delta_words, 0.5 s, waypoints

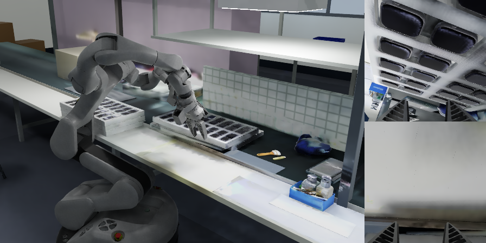R 81 673 1657, 28 91 31, -73 -1 68, 52. L 109 637 1873, 68 55 -49, 46 20 87, 43. Camera 810, 0 34 94, 100 0 0

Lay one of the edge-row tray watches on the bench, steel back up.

R open 1 L left 31 down 33 near 45 tipaway 13 cw 15 tipright 2 open 1
